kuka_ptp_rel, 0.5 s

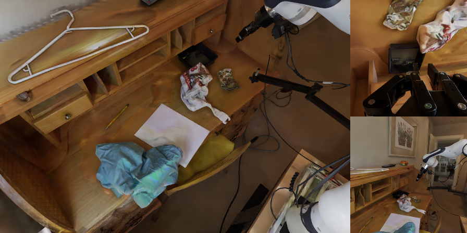R joints -50 25 12 -93 27 129 -49, 619 -400 435, 45 18 -87, 4 97 23, 19. Camera 308 364 1054, 35 -38 -86, -74 -67 0

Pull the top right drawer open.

PTP_REL {A1 -3.10, A2 0.87, A3 -1.16, A4 -3.17, A5 2.86, A6 1.75, A7 -6.19}
GRIP(25.1)
